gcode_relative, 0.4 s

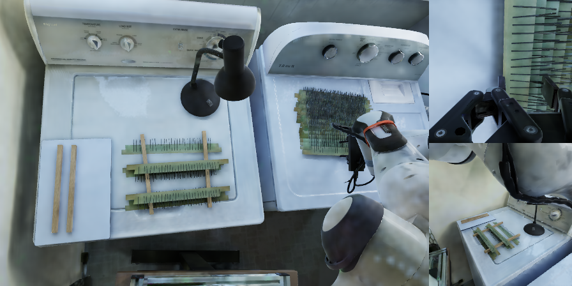R 527 -445 23, 19 1 -98, 98 4 19, 48. Camera 278 222 875, 26 -20 -95, 2 -98 21

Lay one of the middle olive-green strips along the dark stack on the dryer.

G91 G1 X0.2 Y-0.1 Z0.2 A0.0 B0.0 C0.0 S7.8
